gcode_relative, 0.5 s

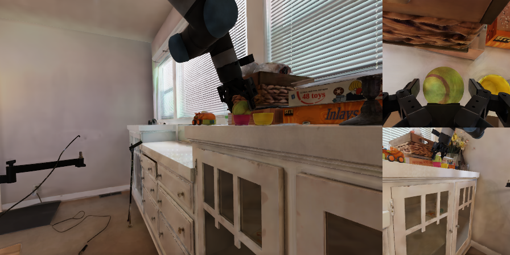R 778 -79 56, 42 -6 -91, -13 -99 0, 78. Camera 233 -449 14, 65 76 -3, 76 -65 -3

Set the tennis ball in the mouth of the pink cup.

G91 G1 X-30.1 Y4.2 Z63.8 A0.0 B0.0 C0.0 S78.2
